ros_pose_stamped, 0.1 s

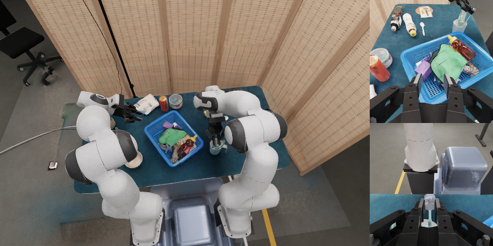R 337 -185 183, -79 -4 -61, -5 100 0, 15. L 504 259 280, 4 -76 -65, -100 -5 0, 35. Camera -166 21 1248, 53 -2 -85, -8 -100 -2
right_pose: {position: {x: 0.3375, y: -0.1847, z: 0.1832}, orientation: {x: 0.022, y: -0.896, z: 0.009, w: 0.443}}
right_gripper: {position: 0.0154}
left_pose: {position: {x: 0.5036, y: 0.2587, z: 0.2804}, orientation: {x: 0.657, y: -0.626, z: 0.304, w: 0.290}}
left_gripper: {position: 0.0352}

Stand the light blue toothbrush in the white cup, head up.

right_pose: {position: {x: 0.3378, y: -0.1848, z: 0.1853}, orientation: {x: 0.022, y: -0.896, z: 0.008, w: 0.443}}
right_gripper: {position: 0.0003}
left_pose: {position: {x: 0.5036, y: 0.2589, z: 0.2804}, orientation: {x: 0.657, y: -0.626, z: 0.305, w: 0.290}}
left_gripper: {position: 0.0353}
